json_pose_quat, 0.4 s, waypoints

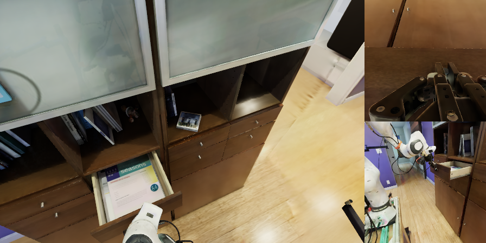R 501 108 287, 45 -2 -89, -1 100 -3, 12. Camera 229 63 1123, 61 -27 -74, -40 -92 0
{"arm": {"position": [0.501, 0.108, 0.287], "rotation": [0.230, -0.010, 0.973, -0.014], "gripper": 0.012}}

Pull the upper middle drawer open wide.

{"arm": {"position": [0.489, 0.110, 0.287], "rotation": [0.240, -0.009, 0.971, 0.002], "gripper": 0.000}}
